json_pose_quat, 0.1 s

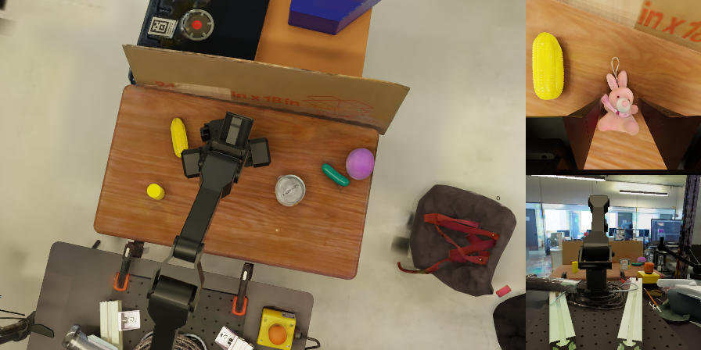R 525 -15 21, 28 12 -95, 39 -92 0, 56. Camera 321 -144 1379, 13 3 -99, 23 -97 0
{"arm": {"position": [0.525, -0.015, 0.021], "rotation": [0.031, -0.969, -0.195, -0.150], "gripper": 0.056}}

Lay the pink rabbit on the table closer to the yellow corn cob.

{"arm": {"position": [0.525, -0.015, 0.024], "rotation": [0.031, -0.969, -0.194, -0.151], "gripper": 0.061}}
